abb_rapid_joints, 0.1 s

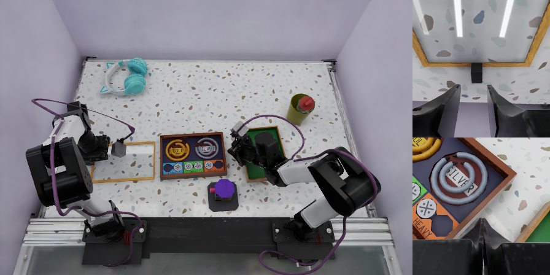R joints 33 89 21 40 -15 -7, 280 -76 42, 58 68 -45, 76 -65 -1, 0. L joints 19 91 55 -52 0 106, 247 427 46, 1 1 -100, -100 -6 -1, 33. Camera -170 24 964, 48 -1 -88, 0 -100 1
T_ROB_R: MoveAbsJ [32.7,88.6,21.0,40.2,-14.9,-7.1], vmax, fine, tool0;
T_ROB_R: g_MoveTo 0.0;
T_ROB_L: MoveAbsJ [19.4,91.2,54.8,-52.4,-0.1,106.1], vmax, fine, tool0;
T_ROB_L: g_MoveTo 33.5;

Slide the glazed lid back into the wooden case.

T_ROB_L: MoveAbsJ [19.5,91.4,54.3,-52.6,-0.1,106.2], vmax, fine, tool0;
T_ROB_L: g_MoveTo 35.5;
